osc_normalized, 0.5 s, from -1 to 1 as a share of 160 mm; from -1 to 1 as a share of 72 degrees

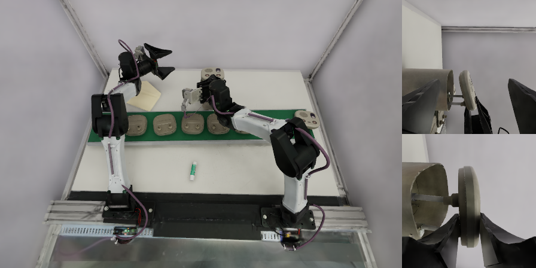R 504 4 212, 90 38 -22, 22 3 97, 24. L 616 197 211, 69 -73 -2, 3 0 100, 88. Camera -124 11 844, 50 3 -87, 5 -100 -1

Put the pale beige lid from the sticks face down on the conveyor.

[-0.006, 0.001, 0.107, 0.021, -0.029, 0.002, 0.75, 0.000, 0.000, 0.000, 0.000, 0.000, 0.000, -1.00]
